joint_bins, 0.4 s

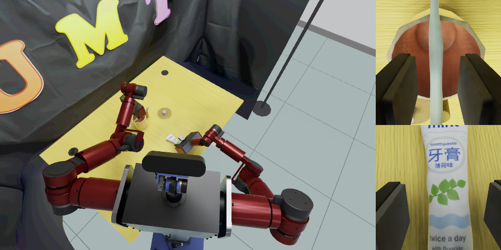R joints 147 -104 23 50 -132 53 3, 424 37 51, 31 52 -80, 82 -57 -6, 48. L joints -145 -117 79 -55 26 104 -155, 545 321 138, 8 -2 -100, 53 85 3, 25. Camera -141 -43 1209, 52 3 -85, 10 -99 2

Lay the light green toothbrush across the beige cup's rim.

131 133 130 143 127 139 135 155 122 127 128 126 128 135 128 78
